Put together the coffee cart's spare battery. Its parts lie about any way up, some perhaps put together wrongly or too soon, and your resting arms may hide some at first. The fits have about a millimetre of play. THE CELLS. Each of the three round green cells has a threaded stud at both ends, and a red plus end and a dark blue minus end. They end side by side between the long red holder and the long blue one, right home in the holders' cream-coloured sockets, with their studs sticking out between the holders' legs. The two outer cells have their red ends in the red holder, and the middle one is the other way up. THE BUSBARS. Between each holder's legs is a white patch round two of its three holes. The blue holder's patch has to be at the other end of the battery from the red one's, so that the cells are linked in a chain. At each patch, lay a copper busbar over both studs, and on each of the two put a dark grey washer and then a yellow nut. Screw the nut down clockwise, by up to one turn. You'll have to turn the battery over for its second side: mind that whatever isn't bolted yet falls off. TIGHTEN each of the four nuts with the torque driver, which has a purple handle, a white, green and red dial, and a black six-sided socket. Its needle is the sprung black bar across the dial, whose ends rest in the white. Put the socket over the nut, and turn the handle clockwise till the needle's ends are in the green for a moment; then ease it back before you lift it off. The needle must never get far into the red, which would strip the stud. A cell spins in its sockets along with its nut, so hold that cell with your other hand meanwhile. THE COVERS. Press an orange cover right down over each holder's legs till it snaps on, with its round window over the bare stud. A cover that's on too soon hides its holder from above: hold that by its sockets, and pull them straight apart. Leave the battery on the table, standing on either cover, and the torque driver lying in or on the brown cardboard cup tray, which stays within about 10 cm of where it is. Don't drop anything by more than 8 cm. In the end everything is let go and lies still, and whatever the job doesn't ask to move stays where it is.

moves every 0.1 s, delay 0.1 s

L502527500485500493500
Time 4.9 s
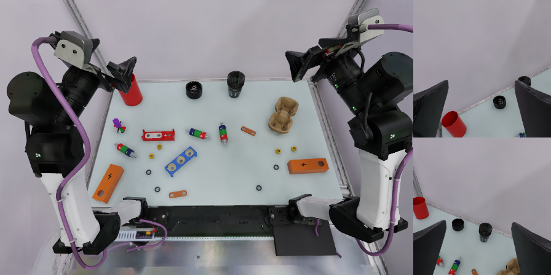C560 R558589366461485591592493539088 L449584359540477588590527466088

L504553501470501486500
L507575500458500480500
L510587499452500477500
L512592499450498477500
L511591497450495478500
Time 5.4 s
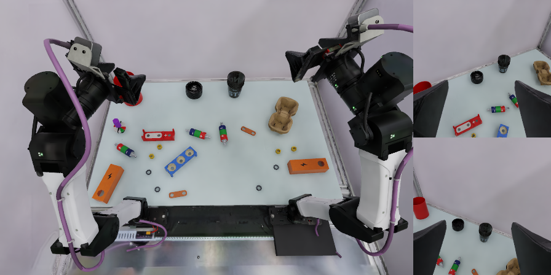C560 R558589366461485591592493539088 L451603360540503591592500460088

L511588497451492480500
L511586497451490481500
L511586499452488483500
L511587501452486485500
L513587501452484487500
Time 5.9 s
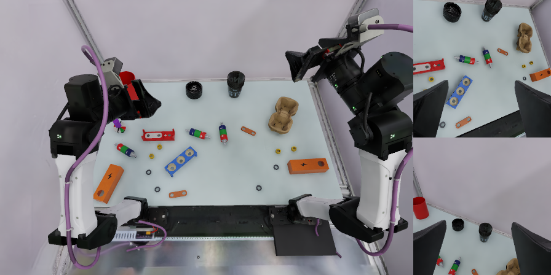C560 R558589366461485591592493539088 L455636360539547580590460480088

L513584500454483489500
L513582500456481492500
L512583501456479495500
L512581500458478499500
L511582501458477501500
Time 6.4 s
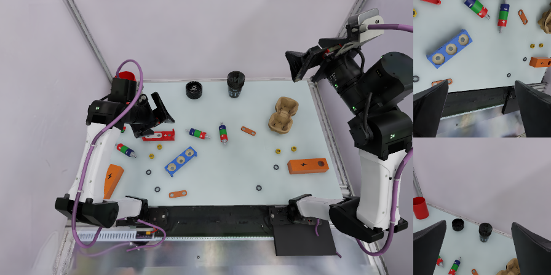C560 R558589366461485591592493539088 L460671362532582546585453524088

L511583499459477505500
L510583497460478507500
L510575496464481510500
L509567495468484511500
L506550496476488509500
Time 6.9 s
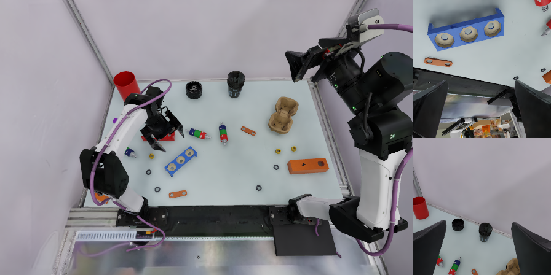C560 R558589366461485591592493539088 L464703362520598504577482561088

L504538494482491508500
L501521494490494505500
L500510494494496504500
L500504494496498503500
L499502494497498502500
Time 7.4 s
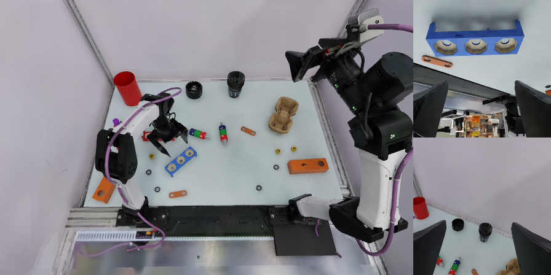C560 R558589366461485591592493539088 L466715362514598488573497568088

L499502494497499502500
L499502494497499502500
L499502494497499502500
L499502494497499502500
L498502494497499501500
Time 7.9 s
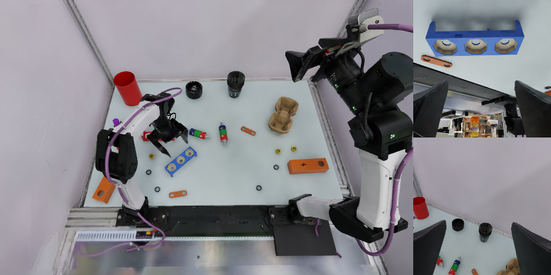C560 R558589366461485591592493539088 L466715362514598488572498569088

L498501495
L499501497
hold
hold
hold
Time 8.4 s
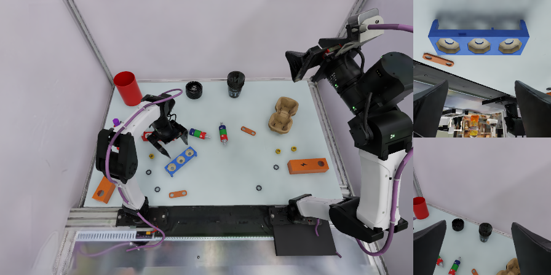C560 R558589366461485591592493539088 L466716361513598486572500570088

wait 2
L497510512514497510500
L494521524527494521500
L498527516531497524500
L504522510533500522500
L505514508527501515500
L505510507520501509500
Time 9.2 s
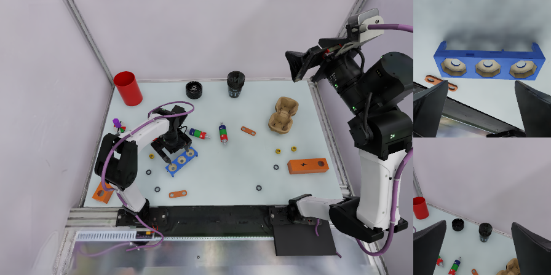C560 R558589366461485591592493539088 L466726357490599503573506568088

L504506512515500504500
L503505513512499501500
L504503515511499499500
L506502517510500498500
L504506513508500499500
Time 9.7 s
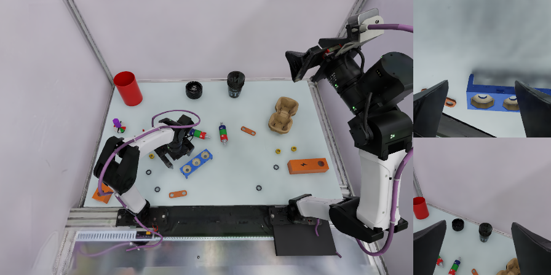C560 R558589366461485591592493539088 L466731356483598511574505567088

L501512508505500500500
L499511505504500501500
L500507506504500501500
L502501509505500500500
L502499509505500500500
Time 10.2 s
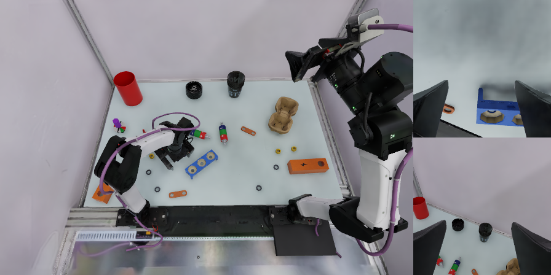C560 R558589366461485591592493539088 L466734356483598513574504568088

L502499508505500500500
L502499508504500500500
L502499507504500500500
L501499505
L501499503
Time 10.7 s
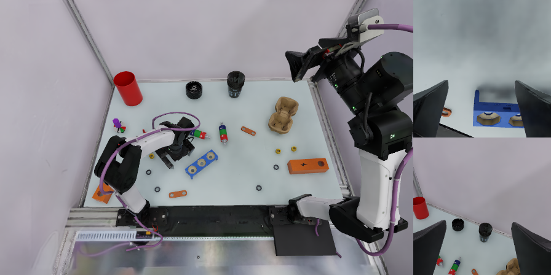C560 R558589366461485591592493539088 L466735358483597515573502568088

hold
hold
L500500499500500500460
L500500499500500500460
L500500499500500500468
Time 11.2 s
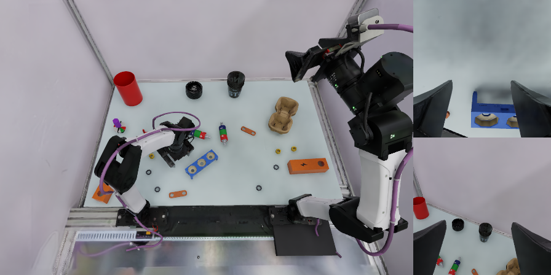C560 R558589366461485591592493539088 L466734359483597517573501568077

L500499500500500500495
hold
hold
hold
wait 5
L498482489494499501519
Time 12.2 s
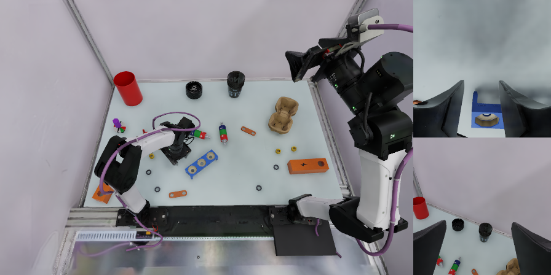C560 R558589366461485591592493539088 L466735359483597517573501568046

L497465477489497501519
L524456485491500496533
L554455495495502488520
L567476496495505487518
L566498492492506490506
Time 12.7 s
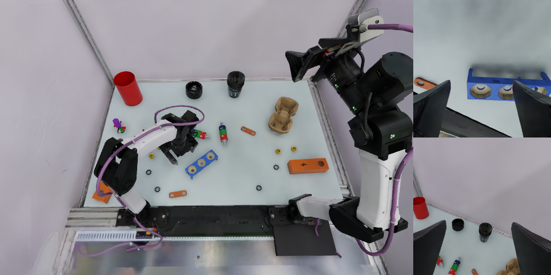C560 R558589366461485591592493539088 L471724357485598514574502567082

L545516488489505496500
L532519488490503498500
L518510493493501498500
L512502497496500497500
L509498500498499497500
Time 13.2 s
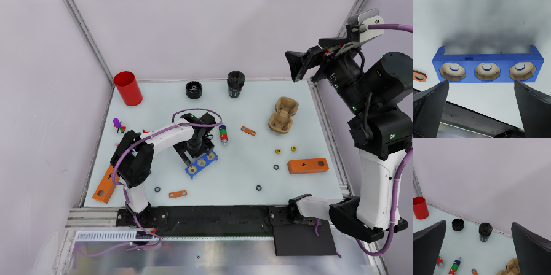C560 R558589366461485591592493539088 L488726355491599508579502561087

L508498500498500497500
L507499499498500497500
L507499499497500497500
L506500499498500498500
L504500500
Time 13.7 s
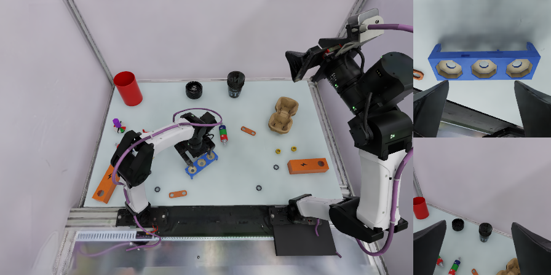C560 R558589366461485591592493539088 L490726355493599508579501562087

L501501499
hold
hold
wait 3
L500504504507499505500
L500508508515499510500
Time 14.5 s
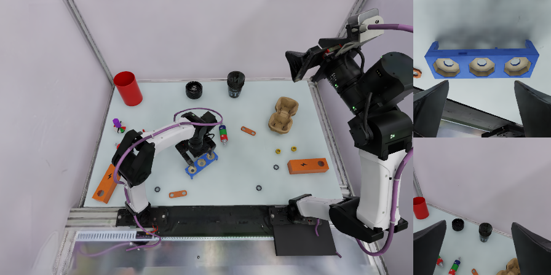C560 R558589366461485591592493539088 L490726355494600507579501562087

L500511507515499509500
L500514506512500507500
L496516507508499504500
L496517509506498502500
L493521506503498503500
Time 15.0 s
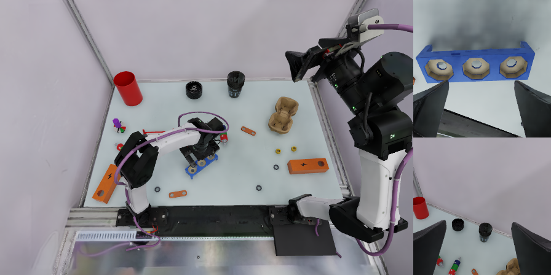C560 R558589366461485591592493539088 L493728355488598517580499561087

L490525501501499504500
L489521500501499504500
L490515501501499504500
L493508503503499502500
L494506504503499502500
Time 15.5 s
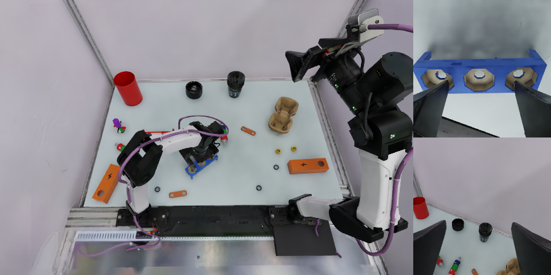C560 R558589366461485591592493539088 L492733354486598516579501561087

L494506504503500502500
L493505503502500502500
L493505502
L495503502
L498501501
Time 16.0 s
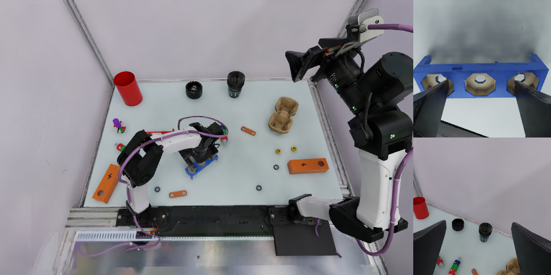C560 R558589366461485591592493539088 L491734355485597518579501561087

hold
hold
hold
L499499500500500500460
L499499500500500500460
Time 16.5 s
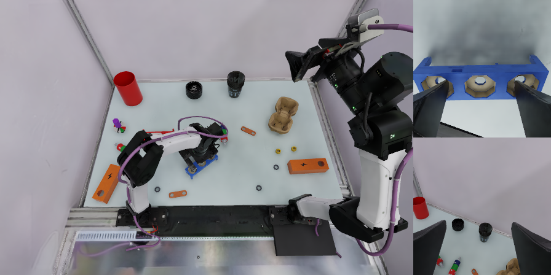C560 R558589366461485591592493539088 L491735355485597518579501561082

L498499499500500501469
L499501498499500501476
L499501498499500501476
L499501498499500501476
L499500498
L499500498
L499500498
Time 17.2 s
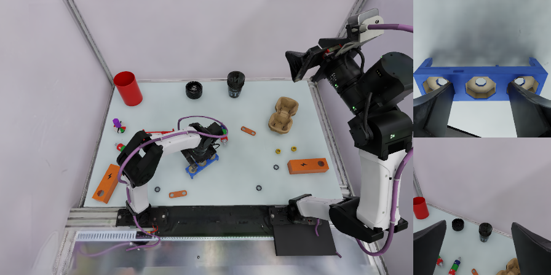C560 R558589366461485591592493539088 L491734356485597519579500561069

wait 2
L498496498
L496492497498500501490
L496487497
L496482496498500502490
L497476496
L500471499
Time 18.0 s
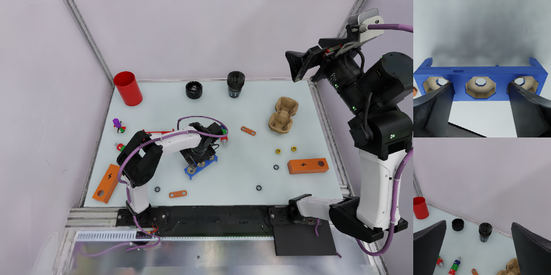C560 R558589366461485591592493539088 L489733354481597516579505561069

L507470507503511496490
L513469513505523494490
L512474513505538493490
L510477514504549493490
L507480514504556493490
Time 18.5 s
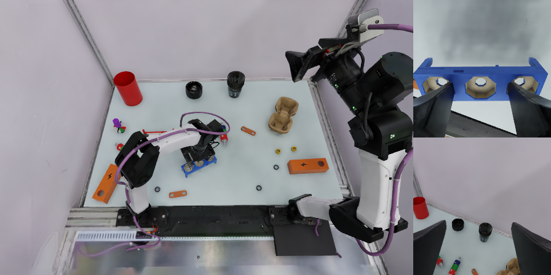C560 R558589366461485591592493539088 L488728354483597518589508544069

L504485512503559493490
L501489510502561494490
L501490509502562494490
L503489510502563493490
L503489509503563492490
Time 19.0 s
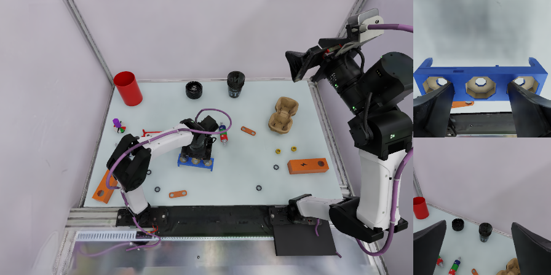C560 R558589366461485591592493539088 L486727355498598520598507479069

L504488510503563492490
L504489509503563491490
L504489509503564491490
L504490508502564491490
L503489507502564491490
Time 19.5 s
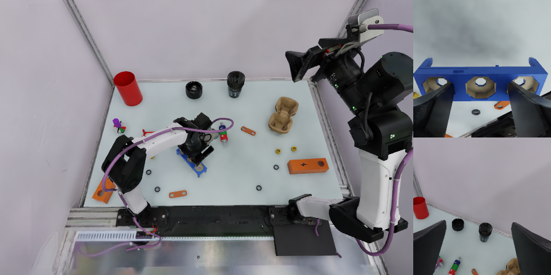C560 R558589366461485591592493539088 L482726356511599512561503421069

L502489505501564491490
L503488507502559491490
L506487509502555491490
L512492515504541490490
L517498519505528489490
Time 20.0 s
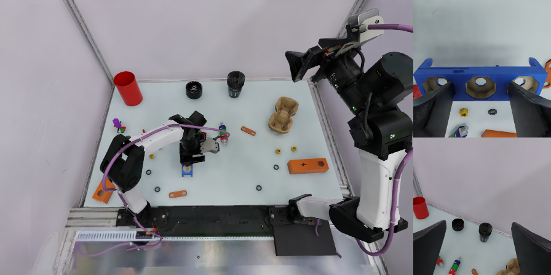C560 R558589366461485591592493539088 L479726357517599499499499400069

L516510513503516490490
L513517508501509492490
L512517505501505492490
L511516503500503493490
L512511505501502492490
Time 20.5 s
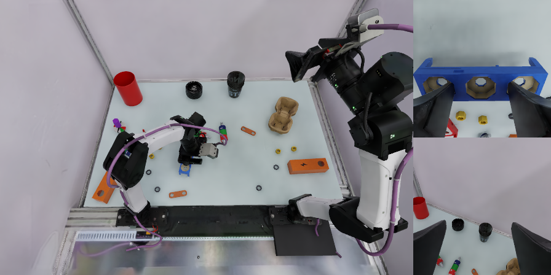C560 R558589366461485591592493539088 L479731359518598496481499402069

L513507506501501492490
L512506505501501492490
L511506503500501493490
L511505502499501493490
L511503502499501493490
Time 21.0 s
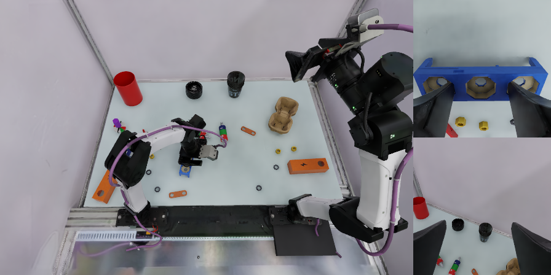C560 R558589366461485591592493539088 L479734359518598496481500402069

L510503502499501493490
L510503502499501493490
L510503502499501493490
L510503502499501493490
L509502501499501494490
L508502500499501495490
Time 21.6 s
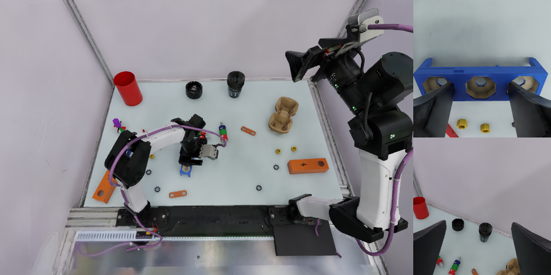C560 R558589366461485591592493539088 L480734360520598497481501402069

L506502499499501497490
L505502499
L503502499
L502502499
L502502499
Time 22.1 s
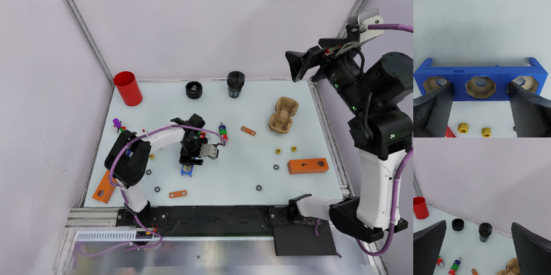C560 R558589366461485591592493539088 L481734360523597496480501402069

L502501499500500499517
L501499499500500500517
L501500499500500500516
hold
hold
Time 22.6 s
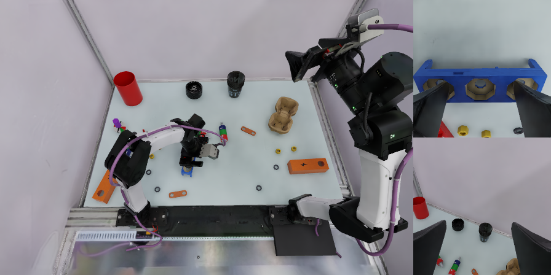C560 R558589366461485591592493539088 L482735360525597496480501402084

L499499500
L499498500
L499498500
L498499500
L498499500
L498499500
L498499500
L498499500
L498499500
L498499500
L498499500
L498499500
L498499501
L498499500
L499499500
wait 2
L502499500
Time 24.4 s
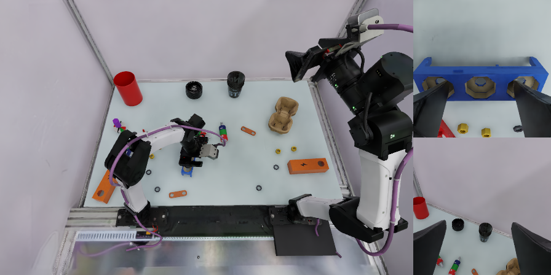C560 R558589366461485591592493539088 L481735360523597496480501402085

L502499500
L502499500
L502499500
L502499500
L500494498499500499500
L499490497498500500500
L497484495497500501500
L497478495
L498471496498500500500
L498465496
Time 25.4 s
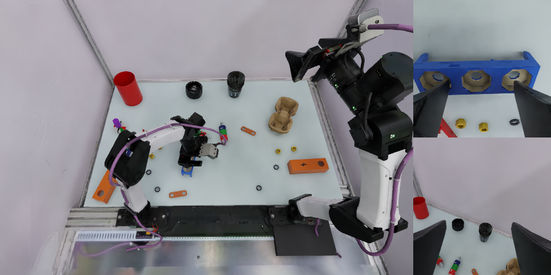C560 R558589366461485591592493539088 L480732358521598493480497402085

L495461508504501505500
L489461517509502510500
L493464539515505520484
L497469557518508528484
L512481577522509530475
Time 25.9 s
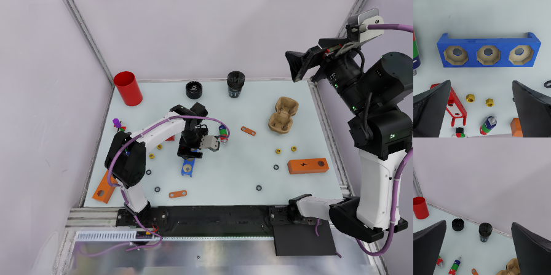C560 R558589366461485591592493539088 L480720363514599498480501402081

L519494587524510530486
L521516576521508523484
L524531564517507515492
L509537534509505511495
L500534516504504508500
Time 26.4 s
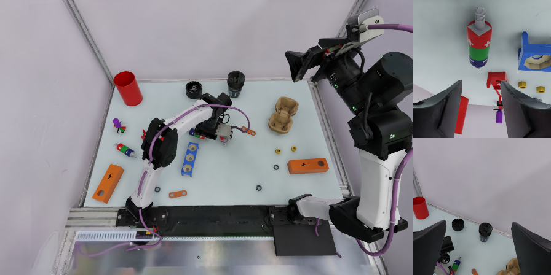C560 R558589366461485591592493539088 L490724392485597520469515406051

L497517507503503505500
L497506505503503503500
L499502505503503502500
L499503505503503502500
L499503504502503502500
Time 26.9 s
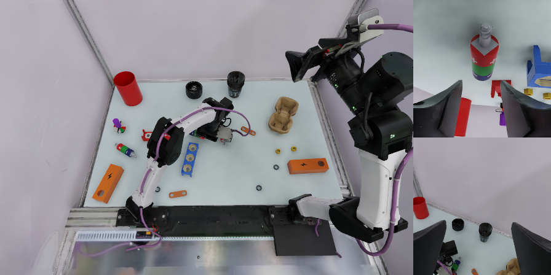C560 R558589366461485591592493539088 L490730394481596522467515407050

L498503504502503502500
L498502503502502501500
L499501502
hold
L501496502
